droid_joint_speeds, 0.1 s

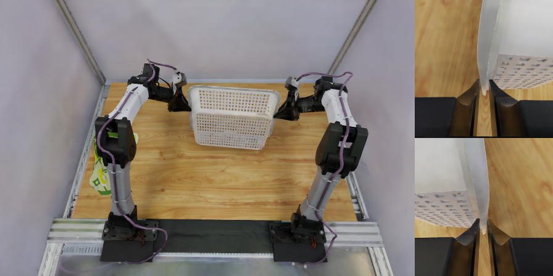R joints -11 117 102 -69 -66 -74, 421 -249 177, 22 88 -42, 94 -31 -16, 9. L joints -8 124 110 -50 64 52, 456 102 176, 7 -92 -39, -98 -14 16, 10. Camera -162 11 975, 51 1 -86, 1 -100 -1

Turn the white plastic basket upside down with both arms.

[-0.15, 0.22, 0.05, 0.11, -0.06, 0.75, 0.97, -0.08, 0.15, -0.10, 0.67, -0.07, -1.31, 0.95]
